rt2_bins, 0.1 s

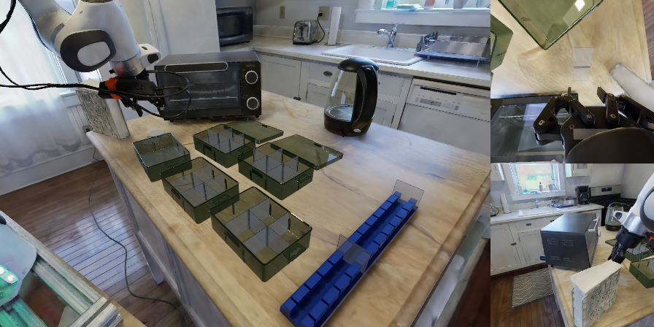R 519 122 81, 34 20 -92, -50 87 0, 66. Camera 9 -560 384, 71 45 -54, 52 -85 -4

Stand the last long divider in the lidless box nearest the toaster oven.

0 128 128 122 128 128 128 64
